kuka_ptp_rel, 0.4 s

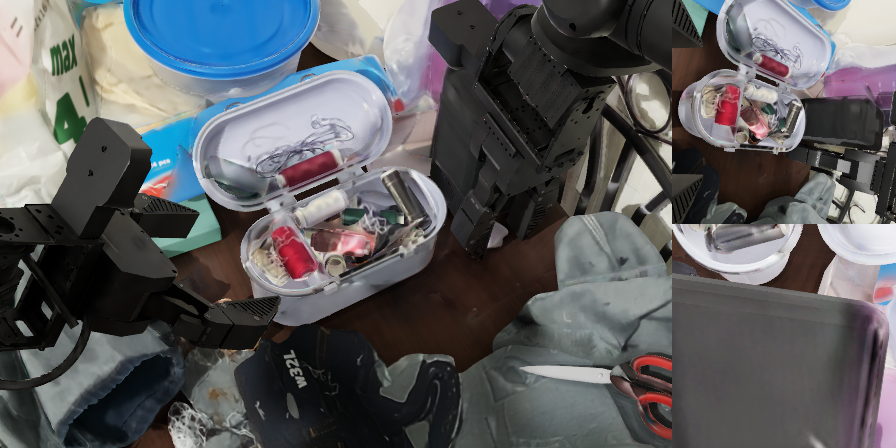R joints -82 -17 85 -31 -102 73 -17, 585 -214 16, 9 2 -100, 18 -98 0, 44. L joints -92 41 -114 -80 74 10 -27, 572 38 98, 27 -71 -64, -93 -36 0, 108. Camera 95 123 782, 57 -20 -79, -32 -95 0

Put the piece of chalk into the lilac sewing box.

R: PTP_REL {A1 0.10, A2 0.27, A3 0.62, A4 0.36, A5 0.22, A6 -0.43, A7 0.73}
R: GRIP(27.1)
